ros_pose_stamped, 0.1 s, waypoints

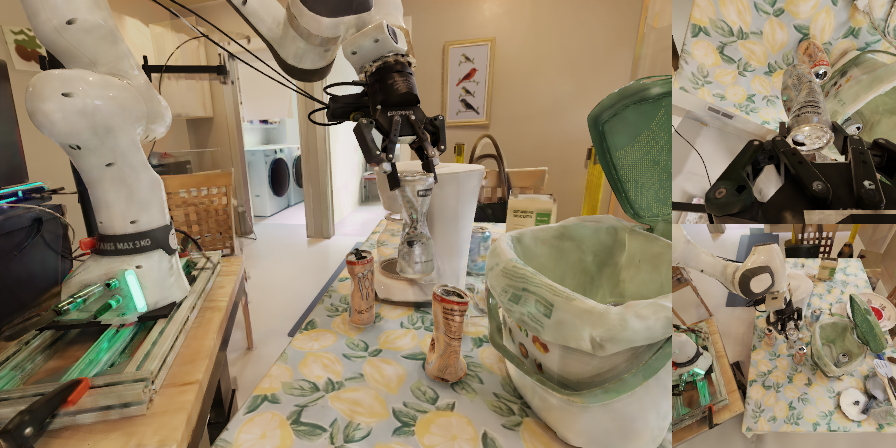R 453 -158 314, 9 -41 -91, 98 20 1, 56. Camera 285 -620 384, 11 96 -25, 99 -13 -5
pose: {position: {x: 0.4531, y: -0.1581, z: 0.3144}, orientation: {x: 0.617, y: 0.757, z: -0.133, w: 0.169}}
gripper: {position: 0.0556}

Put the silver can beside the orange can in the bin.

pose: {position: {x: 0.4803, y: -0.1671, z: 0.3470}, orientation: {x: 0.487, y: 0.847, z: -0.106, w: 0.187}}
gripper: {position: 0.0555}
